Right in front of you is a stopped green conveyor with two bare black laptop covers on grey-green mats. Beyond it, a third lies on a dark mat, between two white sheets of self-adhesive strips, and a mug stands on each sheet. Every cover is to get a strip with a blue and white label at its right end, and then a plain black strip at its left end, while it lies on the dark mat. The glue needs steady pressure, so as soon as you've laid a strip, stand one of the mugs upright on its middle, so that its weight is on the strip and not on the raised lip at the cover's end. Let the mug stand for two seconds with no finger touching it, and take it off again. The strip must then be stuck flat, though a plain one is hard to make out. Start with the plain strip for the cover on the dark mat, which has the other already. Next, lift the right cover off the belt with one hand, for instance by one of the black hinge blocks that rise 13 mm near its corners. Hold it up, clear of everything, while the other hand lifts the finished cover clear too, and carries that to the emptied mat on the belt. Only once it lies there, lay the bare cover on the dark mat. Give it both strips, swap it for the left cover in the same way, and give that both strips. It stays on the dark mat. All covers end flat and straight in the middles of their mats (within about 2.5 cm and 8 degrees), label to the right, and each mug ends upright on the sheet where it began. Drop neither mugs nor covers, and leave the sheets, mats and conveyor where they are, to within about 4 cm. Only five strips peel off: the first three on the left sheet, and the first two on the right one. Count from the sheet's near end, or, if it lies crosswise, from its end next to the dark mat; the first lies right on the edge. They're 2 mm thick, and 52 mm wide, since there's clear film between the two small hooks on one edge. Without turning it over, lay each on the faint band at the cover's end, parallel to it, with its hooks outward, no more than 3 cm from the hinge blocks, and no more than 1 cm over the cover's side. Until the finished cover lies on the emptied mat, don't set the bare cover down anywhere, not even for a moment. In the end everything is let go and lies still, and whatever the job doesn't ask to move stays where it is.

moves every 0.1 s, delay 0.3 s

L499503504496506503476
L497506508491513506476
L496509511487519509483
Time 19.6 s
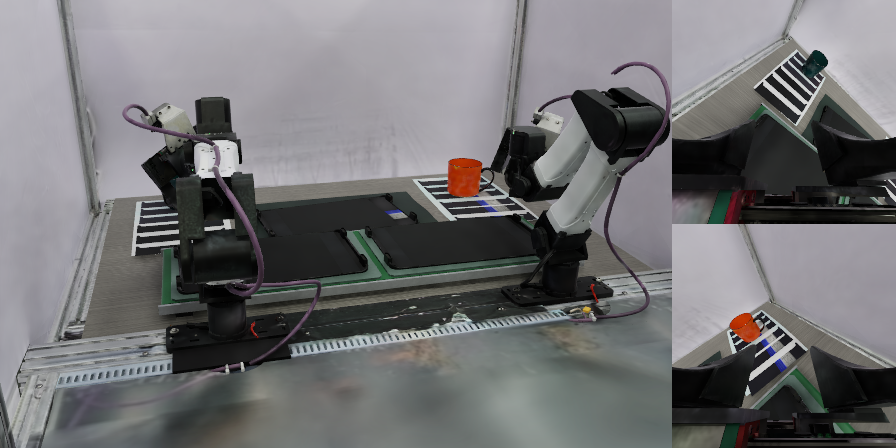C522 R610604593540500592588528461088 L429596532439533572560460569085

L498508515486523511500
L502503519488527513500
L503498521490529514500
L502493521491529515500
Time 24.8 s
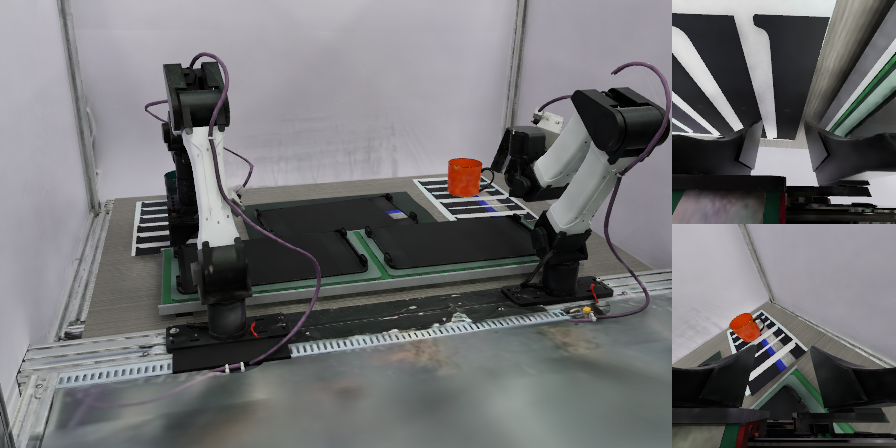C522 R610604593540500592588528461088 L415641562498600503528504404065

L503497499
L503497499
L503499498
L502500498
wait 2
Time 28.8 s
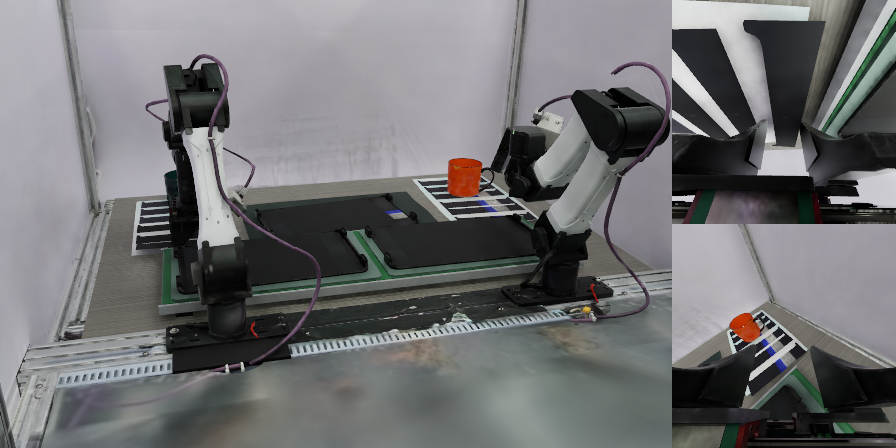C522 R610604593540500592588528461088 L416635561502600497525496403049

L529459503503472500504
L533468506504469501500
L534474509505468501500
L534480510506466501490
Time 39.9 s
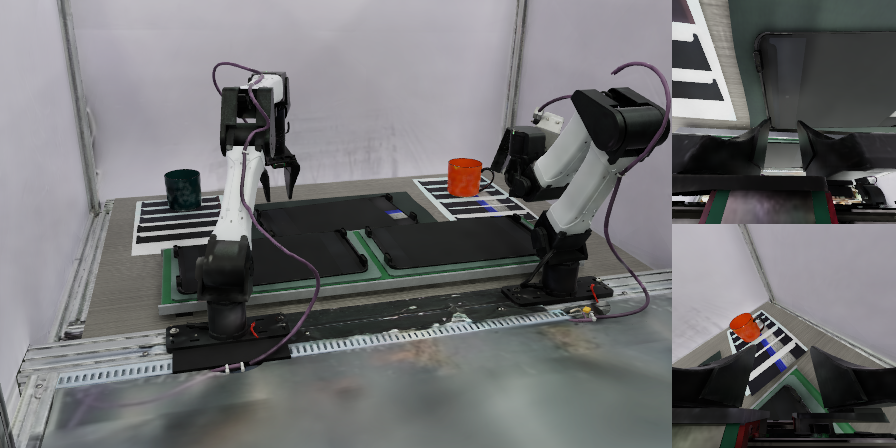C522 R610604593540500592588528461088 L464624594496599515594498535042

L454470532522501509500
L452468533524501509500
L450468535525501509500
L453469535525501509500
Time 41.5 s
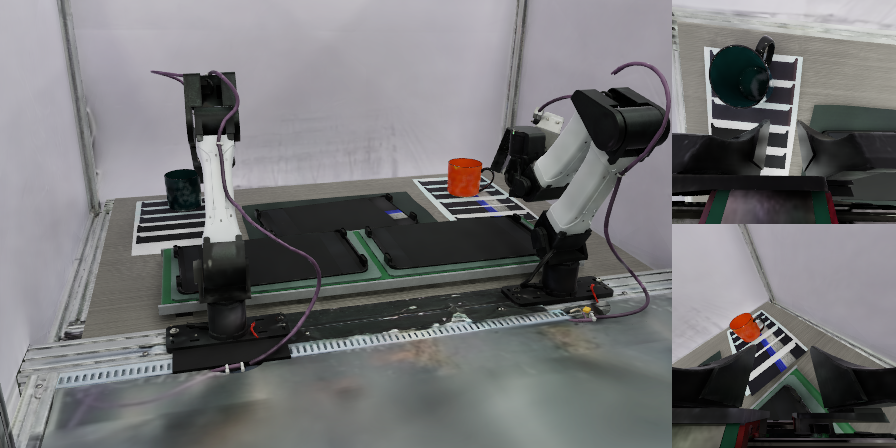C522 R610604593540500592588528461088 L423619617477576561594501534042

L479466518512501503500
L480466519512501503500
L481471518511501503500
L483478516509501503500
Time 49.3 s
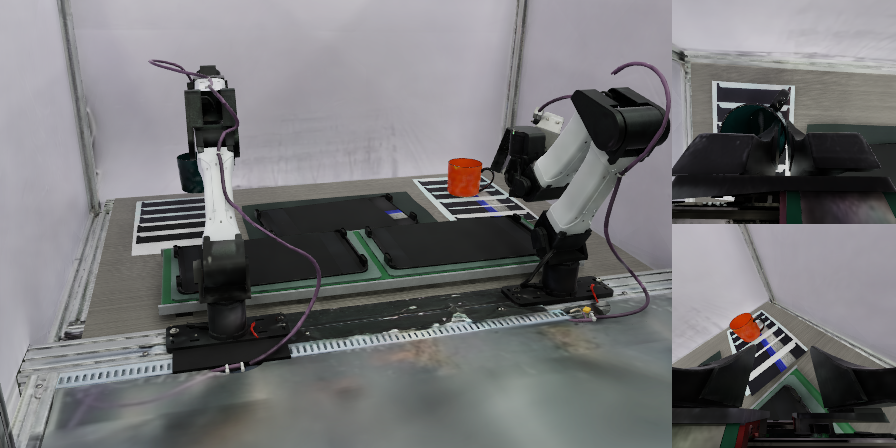C522 R610604593540500592588528461088 L423614626479572566595500531007

L529462498513496504494
L532466492512495504494
L524465496511496504494
L527463498512496503494
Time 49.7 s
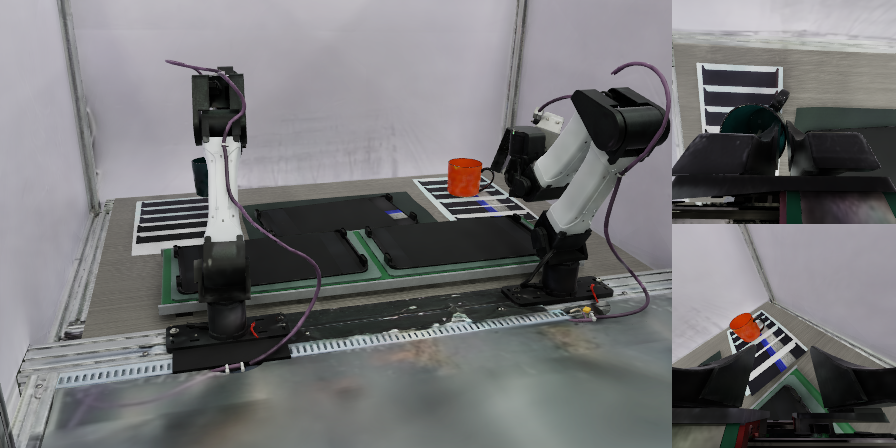C522 R610604593540500592588528461088 L436615619480574564596501530007

L526465497513495503494
L530469490511494503494
L523470493510495503494
L527468495511495502494
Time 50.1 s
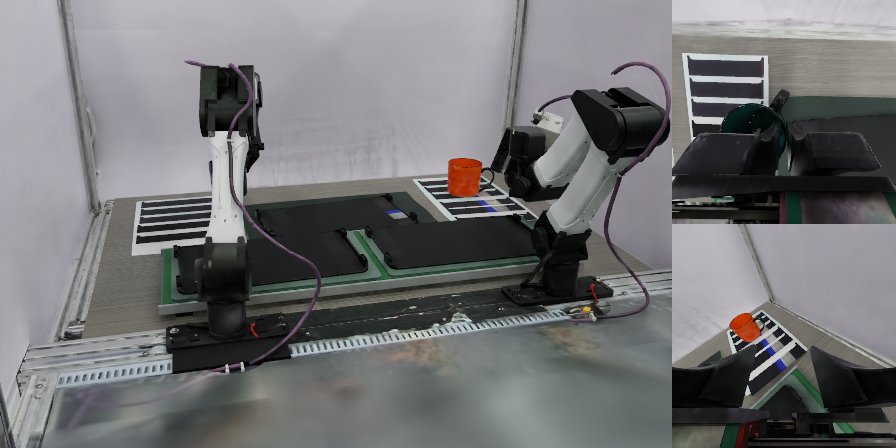C522 R610604593540500592588528461088 L445614616480573565596501529007

L527469495511495502494
L530473490510494502494
L523473493510495502494
L526473493510495502494
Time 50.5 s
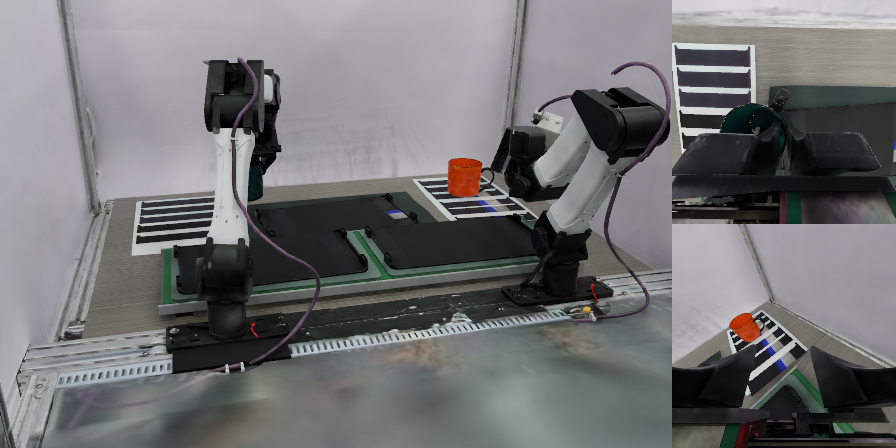C522 R610604593540500592588528461088 L455613612479573566596501529007

L526473492510494502494
L531474489510494502494
L523475492509494502494
L523484493509495501494
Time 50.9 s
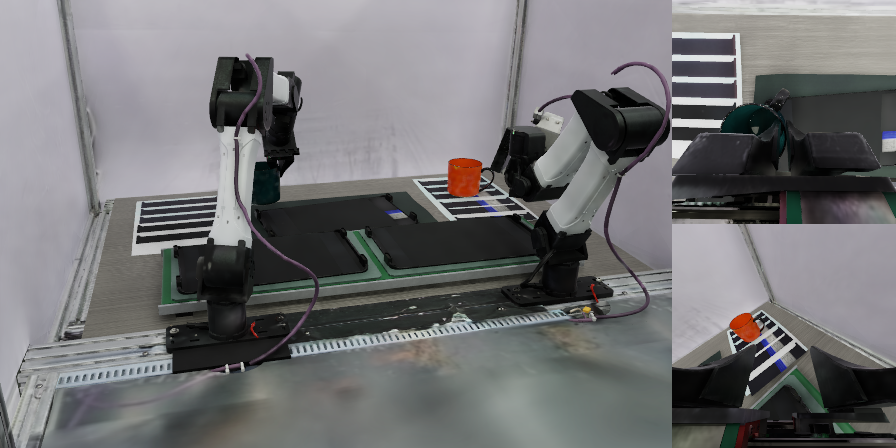C522 R610604593540500592588528461088 L467614607479572566596502528007

L516493495509494502494
L513499494508493502494
L506501498508493502494
L503498504510494501494
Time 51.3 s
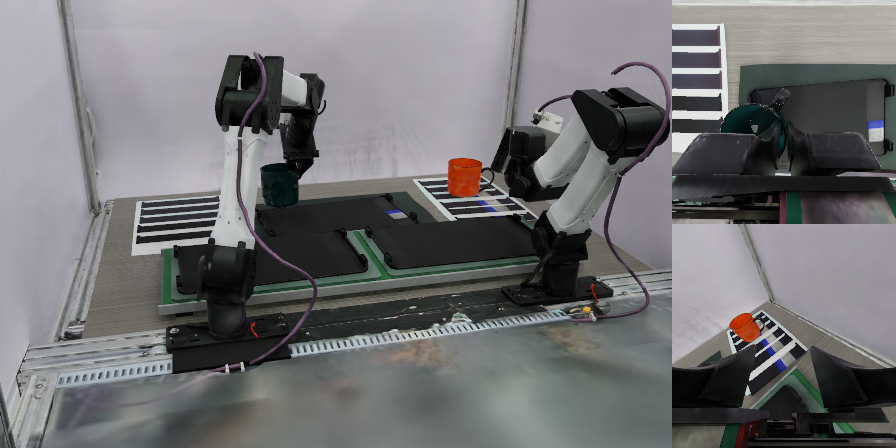C522 R610604593540500592588528461088 L477616602479572566596502528007

L498496508510494501494
L494495509510494502494
L495489510509495502494
L495487510509495502494
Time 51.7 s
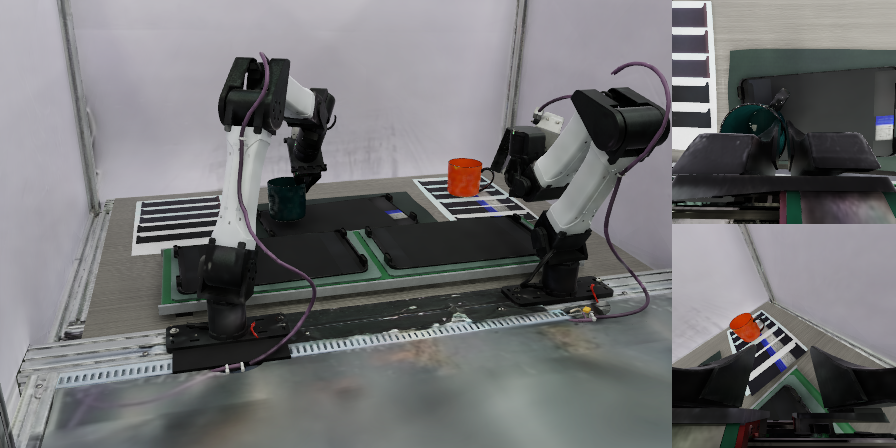C522 R610604593540500592588528461088 L480622600479572566596502529007

L495485509508496502494
L495486507507496502494
L495487506506496502494
L495486506506495502494
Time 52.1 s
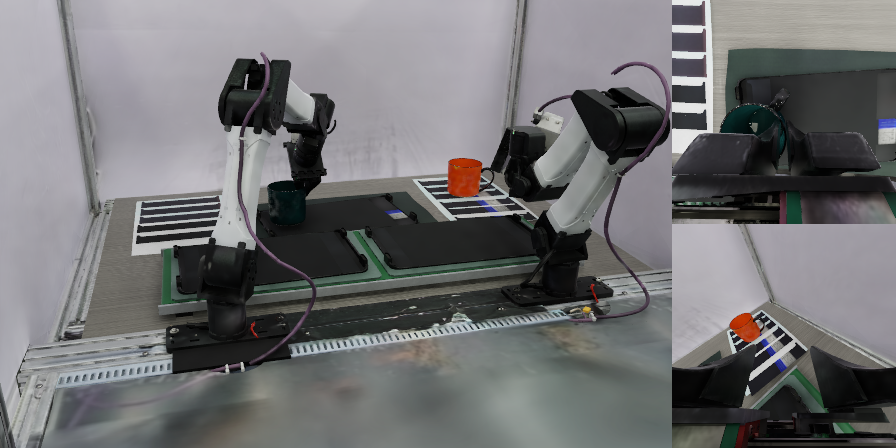C522 R610604593540500592588528461088 L480623601479570568596501529007

L495487505506496502494
L497488504505497501494
L499490503503499501494
L501495500
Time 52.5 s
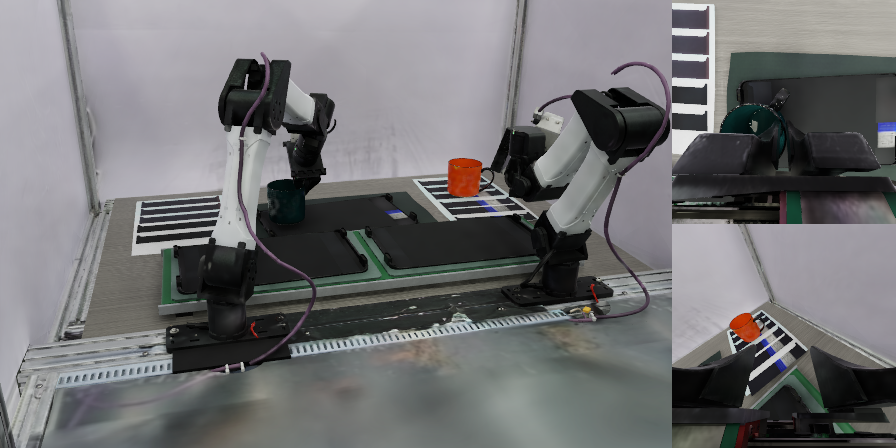C522 R610604593540500592588528461088 L479622602476568569595502532007

L502499498
L502503497
L502507496
L502509496
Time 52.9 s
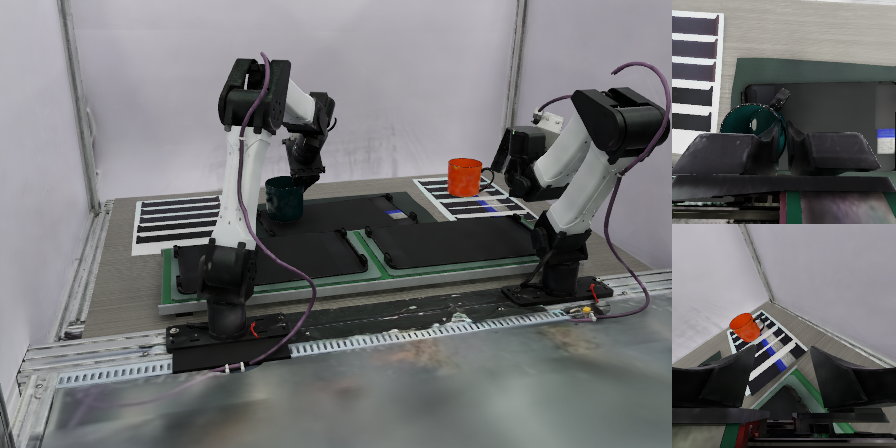C522 R610604593540500592588528461088 L478621603474566570594502533007

L502508497
L502505499
L502503500
L501502500
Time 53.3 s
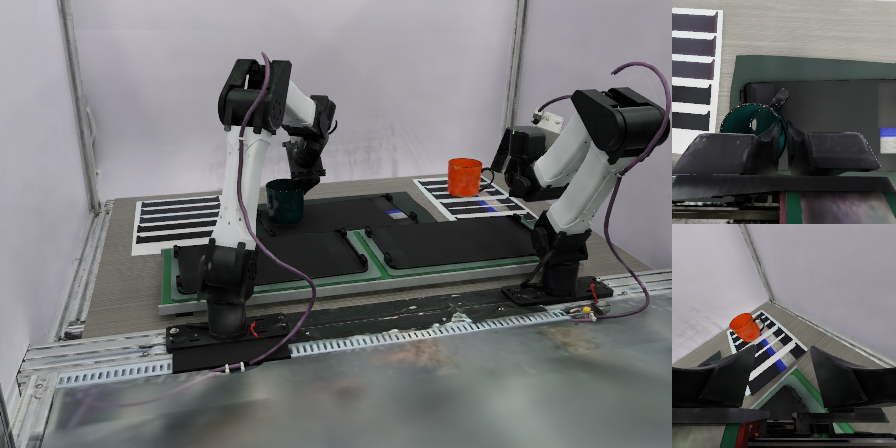C522 R610604593540500592588528461088 L478623602474566570594502533007

L501502499
L501502499
L501502498
hold
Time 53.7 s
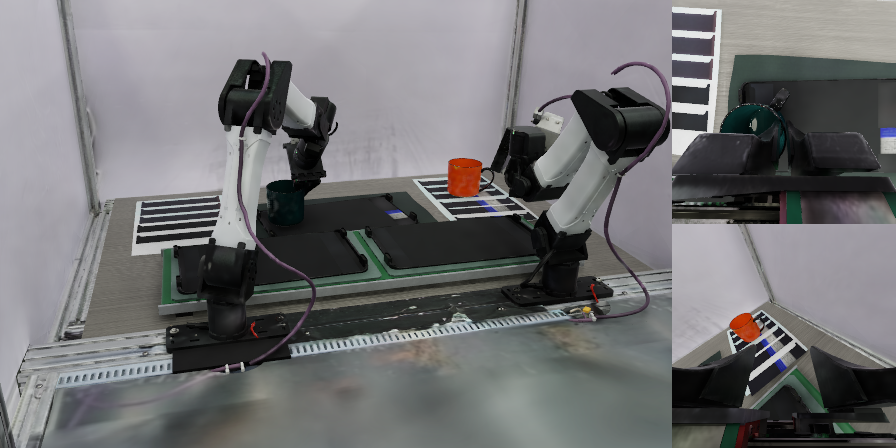C522 R610604593540500592588528461088 L479623602474566571594502533007

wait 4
L501501499500500499540
L501500499500500499540
L500501499500500499539
L500507498498500500508
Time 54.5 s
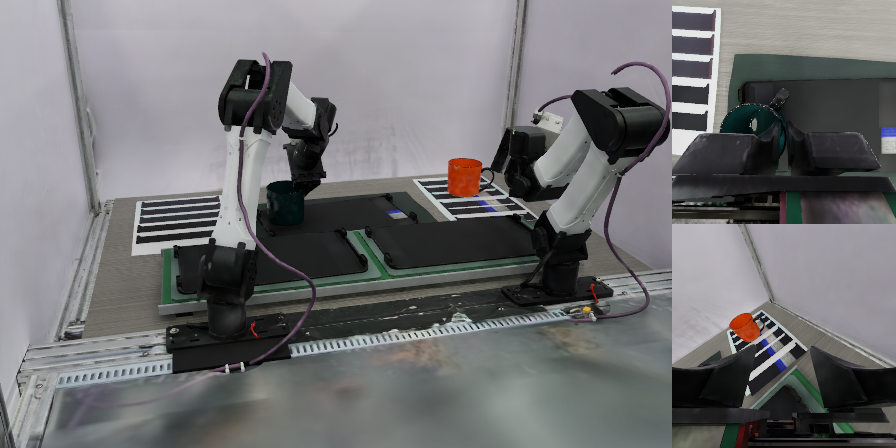C522 R610604593540500592588528461088 L479623602474566571594502533012

L500513497496500501505
L499514496496500501500
L499514496496500501500
L499514496496500501500
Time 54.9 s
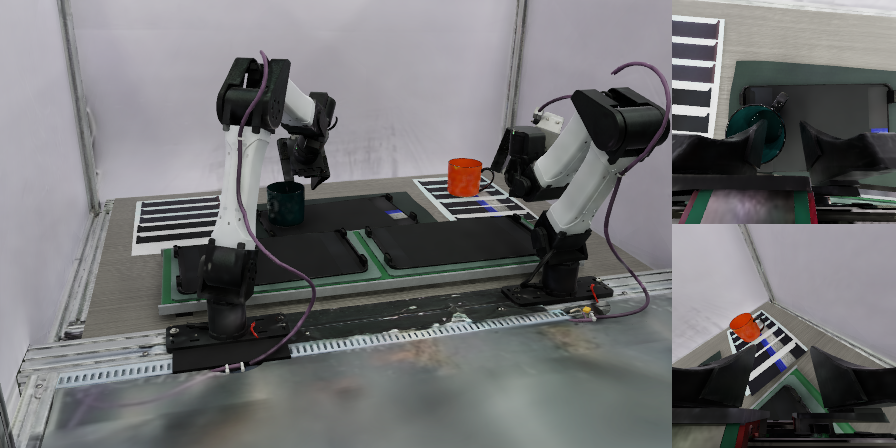C522 R610604593540500592588528461088 L479620603475563573594499533051

L500512497496500501500
L500511498496500501500
L500510498497500501500
L500506499
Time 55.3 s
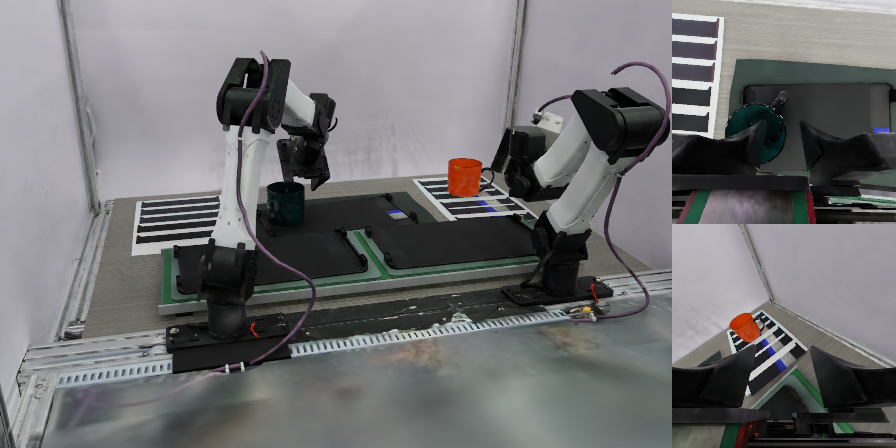C522 R610604593540500592588528461088 L479621602475564573594500533052

hold
L500497501
L500497501
L500497501
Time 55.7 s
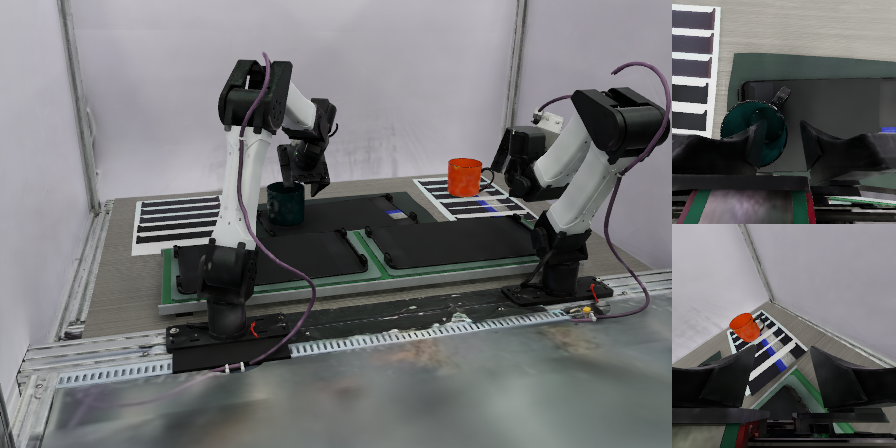C522 R610604593540500592588528461088 L479624601474566571594502533052

L500497501
L500497501
L500497501
L500497501
L500497501
L500498501
L500498501
L500497501
L500497501
L500498501
L500498501
L500498501
L500498501
L500498501
L500498501
L500498501
L500498501
L500498501
L500498501
L500498501
L500498501
L500498500
L500498500
L500498500
L500498500
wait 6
L500499500500500500460
L500498500500500500460
L500498500500500499460
L500498500500500500486
L500499500500500500493
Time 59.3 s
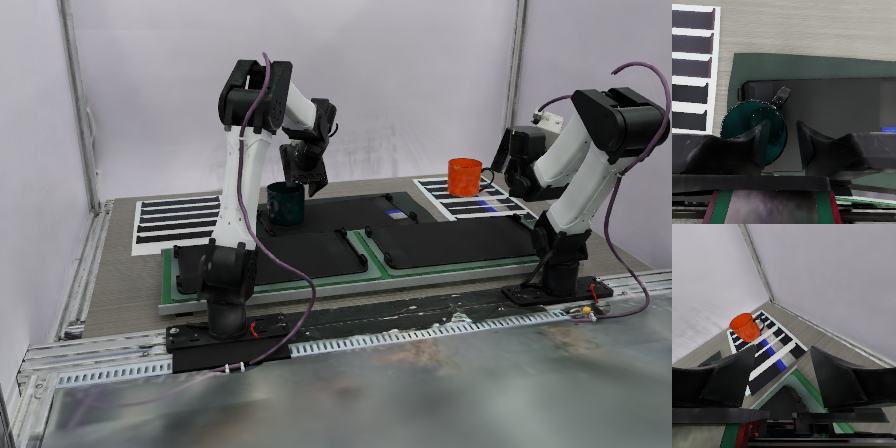C522 R610604593540500592588528461088 L479624601474566571594502533013

L501499501500500499494
L501499501500500499494
L501486500
L502472499
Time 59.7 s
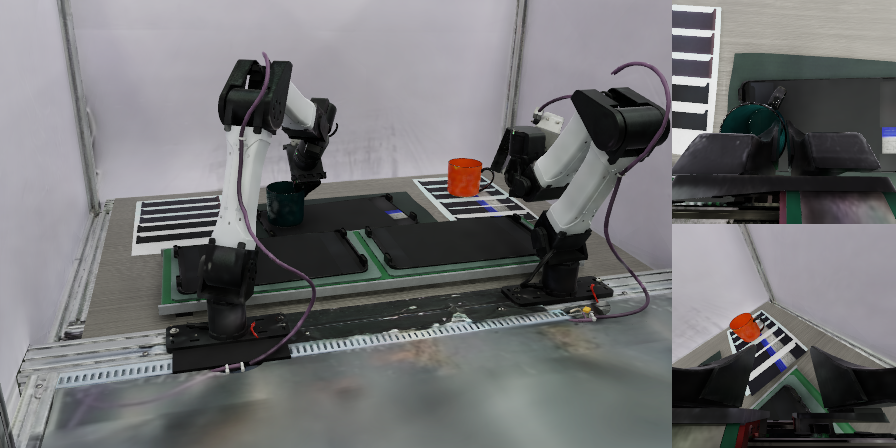C522 R610604593540500592588528461088 L479624601474566571594502533007

L502451497
L503433498
L490435504503501499494
L477447508503501499494
L467467510
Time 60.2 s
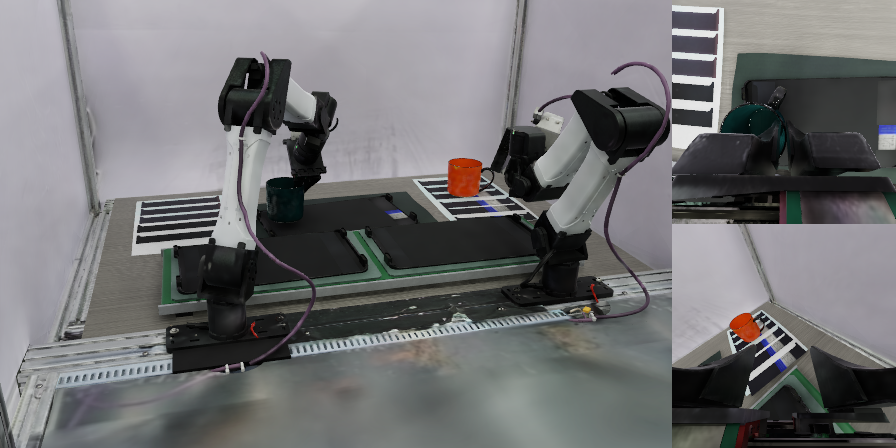C522 R610604593540500592588528461088 L479617601473568569594503534007

L457489513
L455499517498501503494
L459503522499503502494
L472505520499504502494
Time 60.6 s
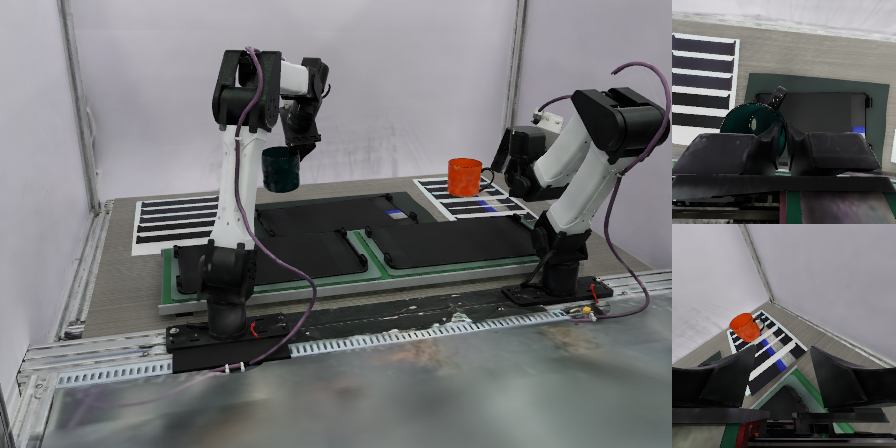C522 R610604593540500592588528461088 L472602604474566571594499535007

L473509523499505501494
L471511525499505501494
L465511529500504501494
L471509525500504501494
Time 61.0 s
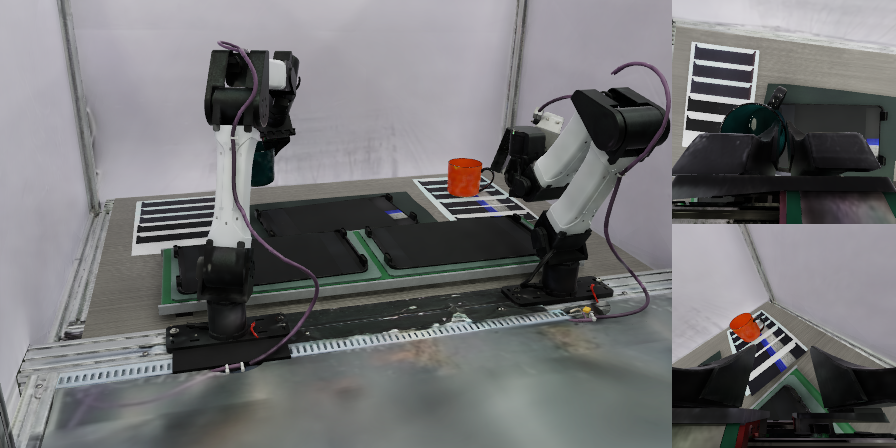C522 R610604593540500592588528461088 L459601608473566570593500537007

L468509525500503502494
L468508526501504502494
L465507529501504501494
L473508524501505501494
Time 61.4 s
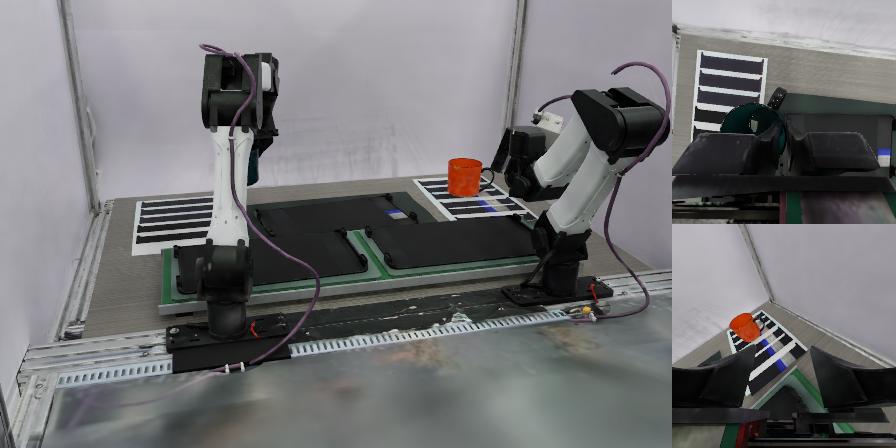C522 R610604593540500592588528461088 L447603614473567569593500537007

L468509524500504501494
L466510523500504501494
L463509528500504501494
L470510523500504501494
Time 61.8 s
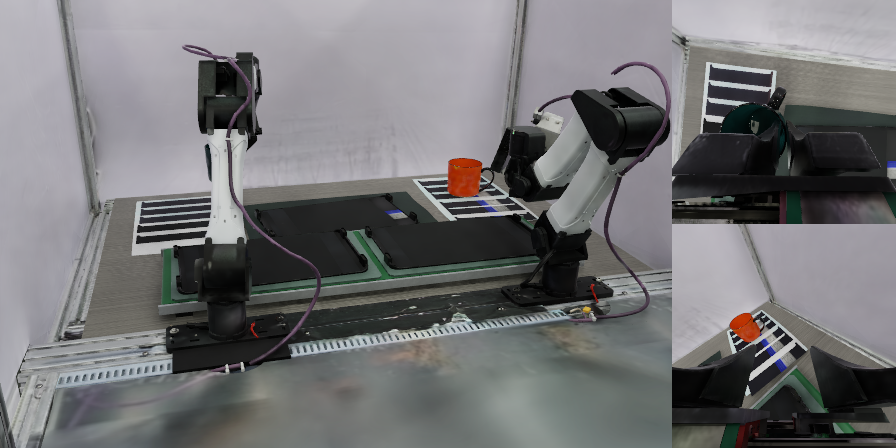C522 R610604593540500592588528461088 L438604618473567570593499536007

L468512521500504501494
L467513520500504501494
L463511525501504501494
L470510522502504502494
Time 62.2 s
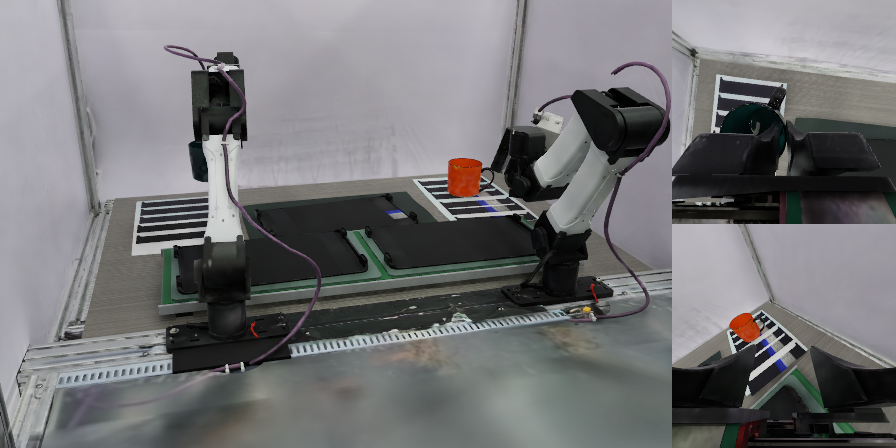C522 R610604593540500592588528461088 L427604625473566570593499537007

L471522518501504502494
L475533514500504501494
L477534517501504501494
L485535518501504501494
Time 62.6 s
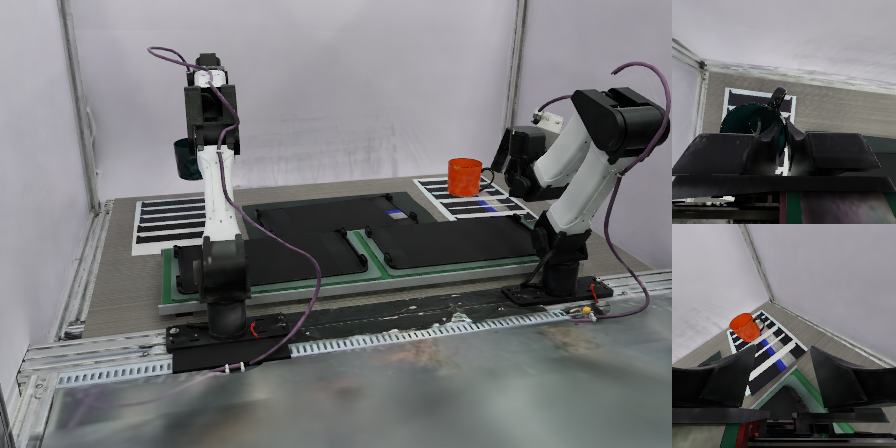C522 R610604593540500592588528461088 L417606630473565571593499537007

L490529516502504501494
L494521515503504502494
L496513515505504502494
L496513514504503502494
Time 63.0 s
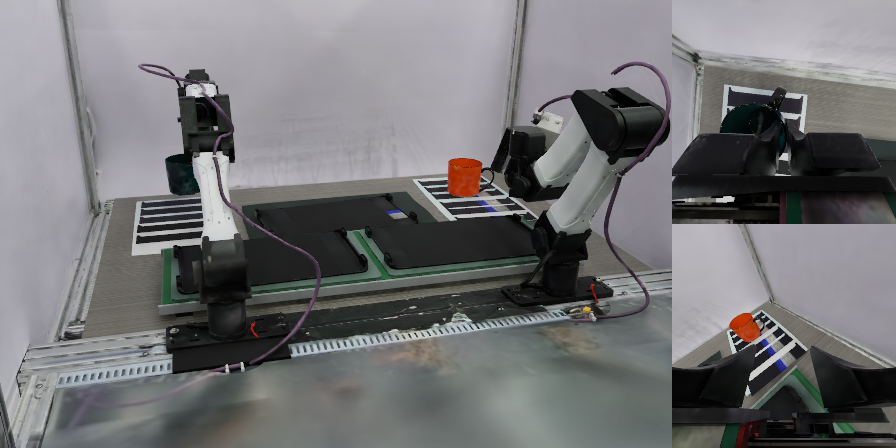C522 R610604593540500592588528461088 L413618630474570567593500536007

L497514511503503501494
L497513510502503501494
L497513510502503501494
L497512509502503501494
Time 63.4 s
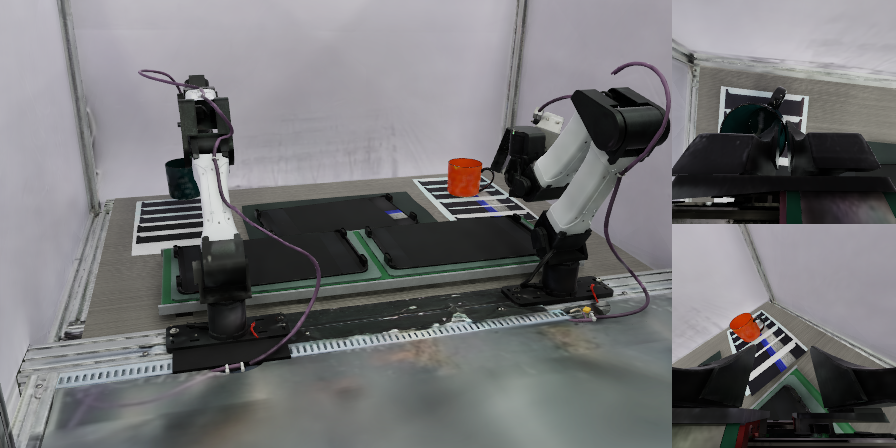C522 R610604593540500592588528461088 L413618632475568569594499535007

L497511510503503501494
L496509510503503502494
L496510508502502502494
L497510505
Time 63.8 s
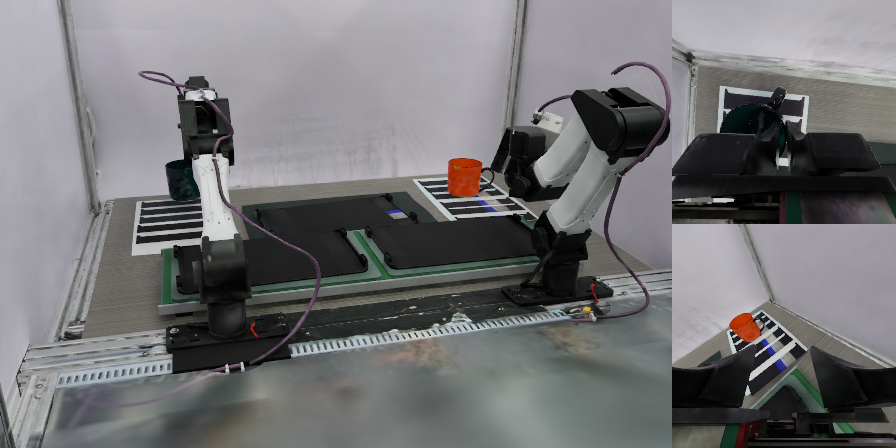C522 R610604593540500592588528461088 L413619632475568569594500535007

L498511501
L499509499
L500506498
L500501498
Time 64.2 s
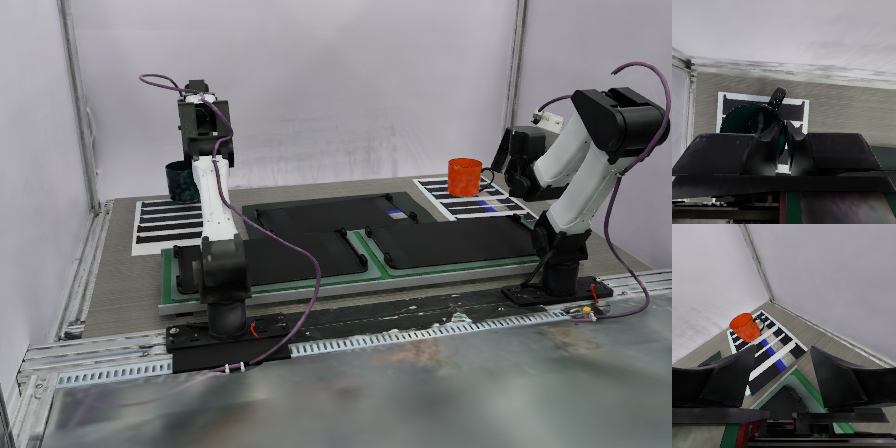C522 R610604593540500592588528461088 L412622634475567570594500533007

L500495499503500500494
L501498497
L501498497
L500498498
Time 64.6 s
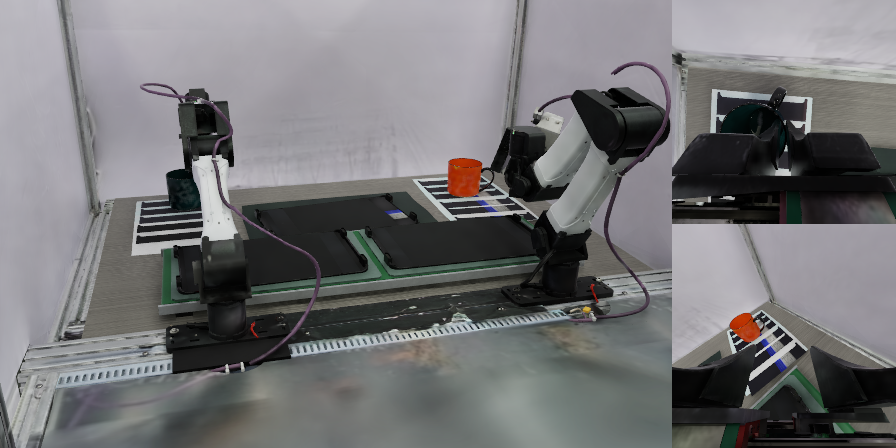C522 R610604593540500592588528461088 L412626633475567570595501533007

L500498498
L501498497
L501498497
L501499497
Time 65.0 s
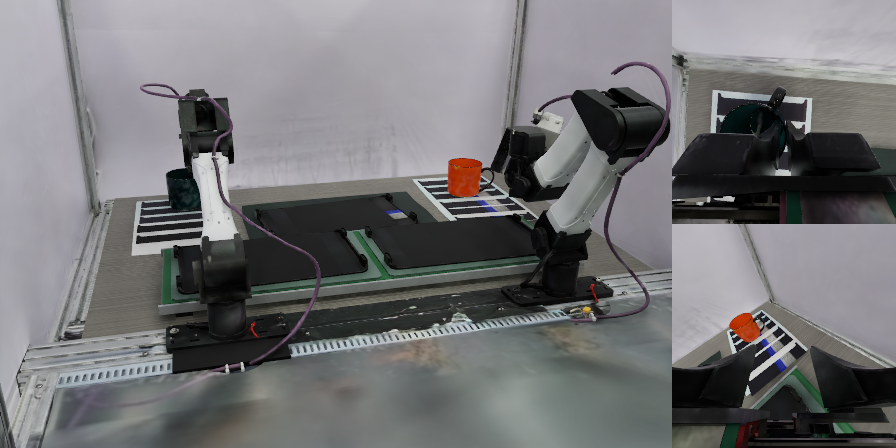C522 R610604593540500592588528461088 L412626633475566571595501532007

L501499497
L501499497
L501499497500499499532
L501499497500499499532
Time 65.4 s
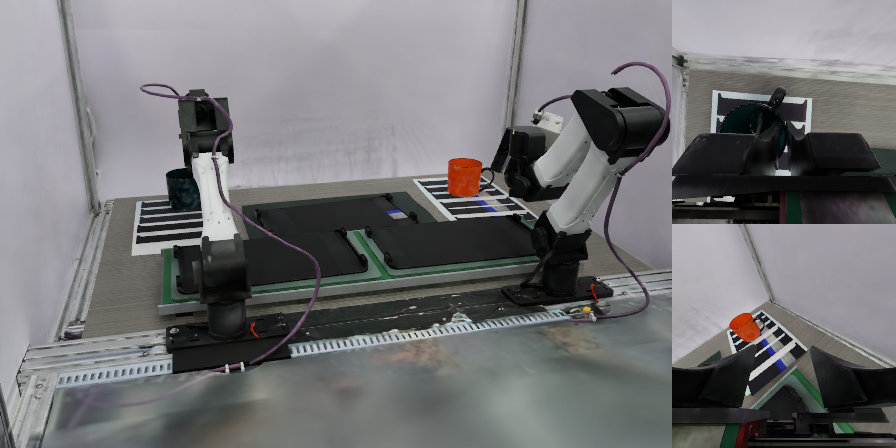C522 R610604593540500592588528461088 L412626633475566571595501532007

L501499496499499499527
L502496495
L502494496
L502494496
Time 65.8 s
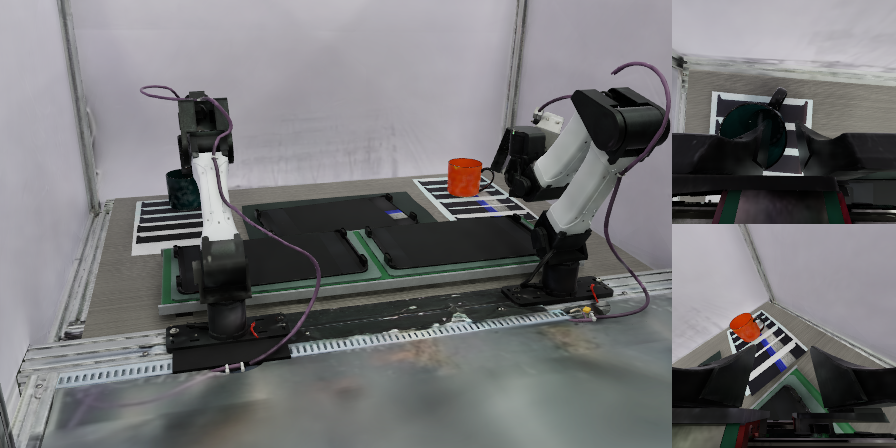C522 R610604593540500592588528461088 L412627634475565571595501533038

L502494496
R489503508496496499460 L502480496
R478505516492492498460 L502466496
R468508524488489497462 L502450497503500500500
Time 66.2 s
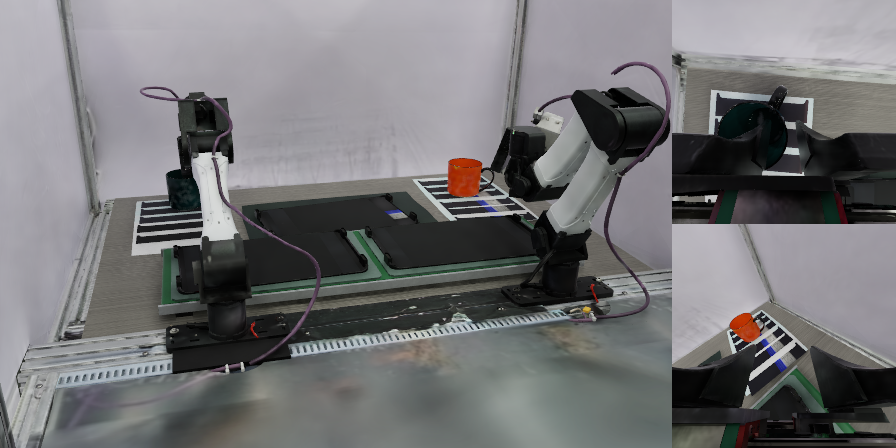C522 R610604593540500592588528461082 L412628633475567570595501533038

R463507527486486496488 L502444497505500501500
R467508524486487496492 L502449496504500501500
R466511523485487496500 L511456490501500499500
R464513524484486496500 L520463485498501498500
